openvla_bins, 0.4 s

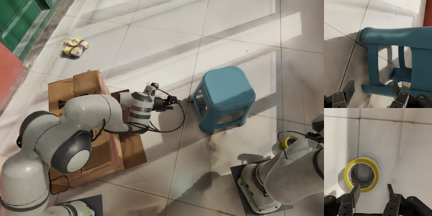R 782 172 1012, 4 38 92, 99 13 -10, 51. L 78 -18 1095, 81 3 59, 54 -45 -71, 68. Camera 1166, -4 -42 -91

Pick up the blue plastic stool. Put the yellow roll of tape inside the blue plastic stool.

128 136 147 122 129 132 144 153 132 152 126 138 126 197
